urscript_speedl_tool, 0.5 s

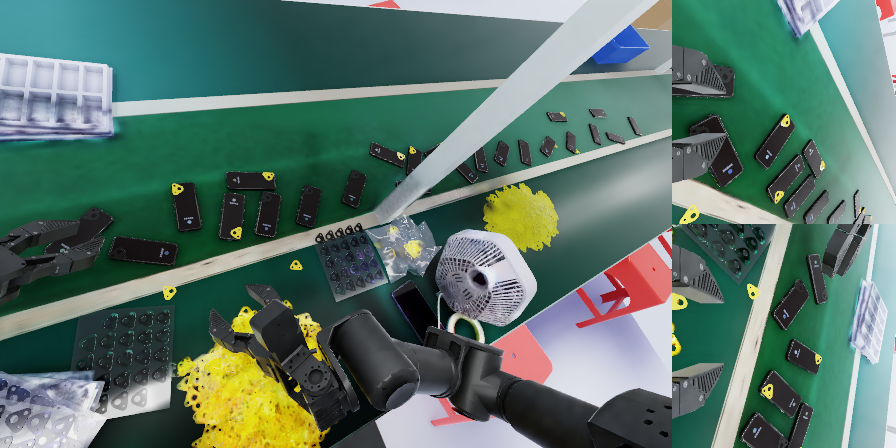R 31 632 123, -50 67 55, 74 0 68, 67. L -223 620 211, 42 64 64, 87 -9 -48, 45. Camera 691, 31 85 42, 94 -34 0

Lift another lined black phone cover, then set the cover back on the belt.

speedl(in_tool([0.031, 0.008, 0.042, -0.03, 0.02, 0.05]), a=5) # right
rq_move(97) # right
speedl(in_tool([0.016, 0.023, -0.005, -0.09, 0.17, 0.00]), a=5) # left
rq_move(153) # left
